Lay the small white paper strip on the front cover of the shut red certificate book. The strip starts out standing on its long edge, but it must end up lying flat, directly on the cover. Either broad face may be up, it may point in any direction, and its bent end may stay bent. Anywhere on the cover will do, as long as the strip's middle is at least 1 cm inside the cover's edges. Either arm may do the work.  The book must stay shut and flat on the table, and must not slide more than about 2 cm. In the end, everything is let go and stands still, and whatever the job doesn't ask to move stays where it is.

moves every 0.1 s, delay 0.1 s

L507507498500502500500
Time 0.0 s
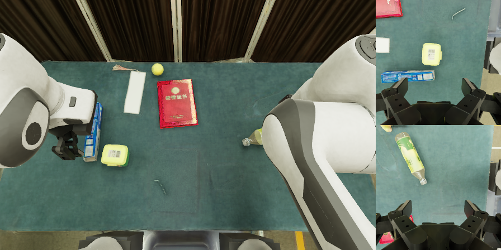C567 R562639301500600502497502400085e560557181 L434642298499600499501499400085e436557181

L515513495500504500500
L529526491500509500500
L536532489501513499500
L544541486501520499500
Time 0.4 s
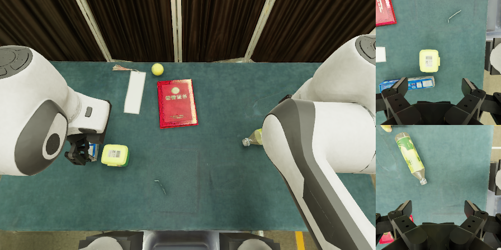C567 R562639301500600502497502400085e560557181 L442648296499600499491498400085e435556181

L548545485501525499500
L550549484500527499500
L549549485500528499500
L546550485500528499500
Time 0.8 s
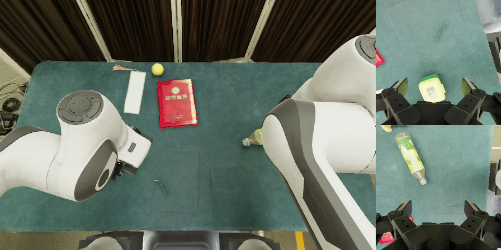C567 R562639301500600502497502400085e560557181 L461667289499600499455499411085e431554187

L546550485500528499500
L541549485500525499500
L537548486500521499500
L525541488500515499500
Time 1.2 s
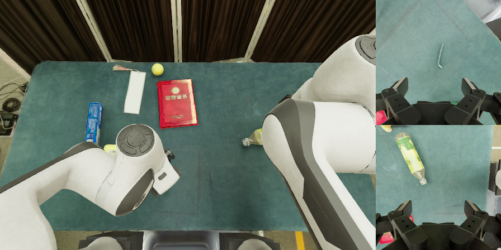C567 R562639301500600502497502400085e560557181 L479687283499600499424499435085e435549206

L518537490500510499500
L506525494500506499500
L501518496501504499500
L498507498
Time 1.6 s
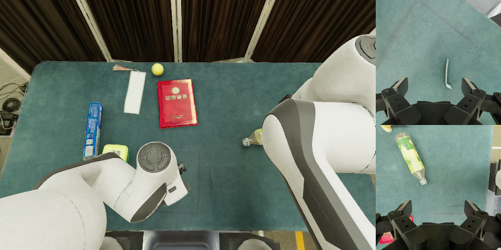C567 R562639301500600502497502400085e560557181 L485701279500600499416500446085e443549222

L499502500
hold
hold
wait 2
L496503497500500501487
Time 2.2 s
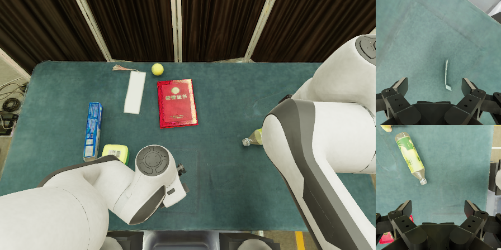C567 R562639301500600502497502400085e560557181 L485702279501600500415501447085e444549224

L491506494500500501487
L489514492500500500460
L491518494500500499464
L495518497500500499460
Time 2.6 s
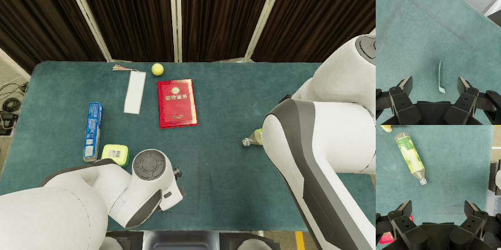C567 R562639301500600502497502400085e560557181 L481705276500600500415500447067e445549225

L498513500500500500464
L500507501500500500470
L500505500500500500479
L501503500500500500464
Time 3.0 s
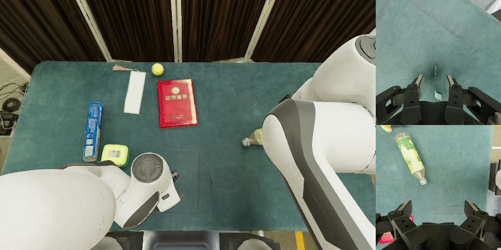C567 R562639301500600502497502400085e560557181 L480710276500600499415500447031e448550232

L500503500500500500473
L500501501500500500476
L501501501501500499483
L501500500501500500493
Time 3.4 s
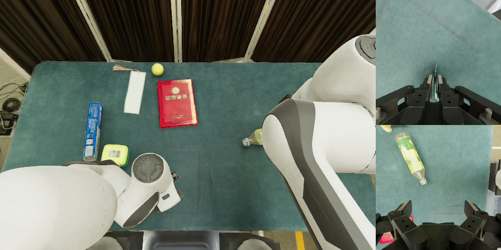C567 R562639301500600502497502400085e560557181 L480710276500600499415500447005e448551234

hold
hold
hold
hold
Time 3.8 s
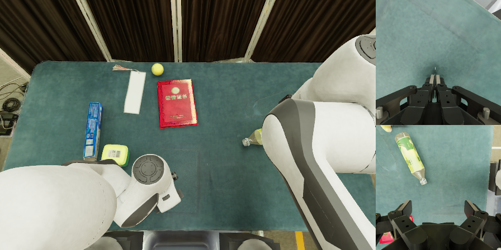C567 R562639301500600502497502400085e560557181 L480710276500600500415500447001e448551234

hold
hold
L500493501
L500486501
L501474505
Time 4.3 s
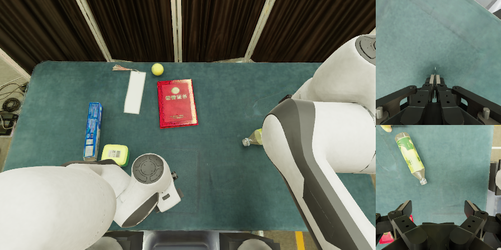C567 R562639301500600502497502400085e560557181 L480709276500600500415500447001e447550231

L501468508
L500474511
L500483511
L500495505
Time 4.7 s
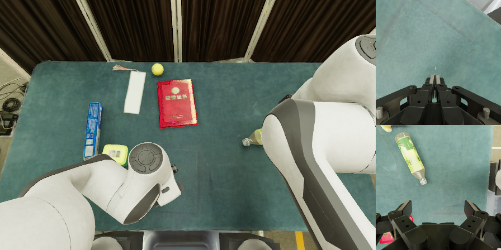C567 R562639301500600502497502400085e560557181 L481698280500600500415500447001e441548219

L500498501
hold
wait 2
L501498508499500501499
L502496517498500502499
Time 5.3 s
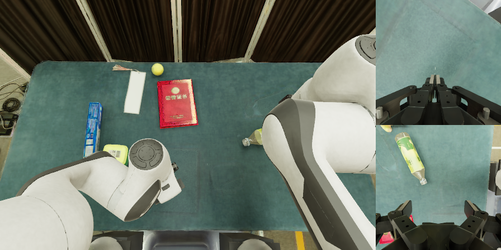C567 R562639301500600502497502400085e560557181 L481697281500600500415500447001e441548219

L505494536497500505499
L506494546495500507499
L508494557493500512499
L509494562491500514499
